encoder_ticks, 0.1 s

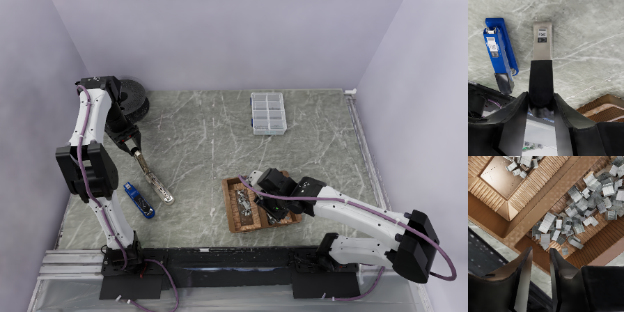R joints 54 65 45 -47 4 -1, 139 -133 93, 28 28 -92, 80 -60 6, 19. L joints 7 113 109 -90 2 -34, 330 321 164, -5 -5 -100, 66 -75 0, 27. Camera -177 12 962, 51 -2 -86, -2 -100 2
2658,2785,2555,1512,2091,2040,19,2133,3335,3291,1029,2070,1659,27

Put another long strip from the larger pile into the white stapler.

2632,2774,2550,1498,2077,2021,19,2134,3334,3283,1045,2054,1653,16
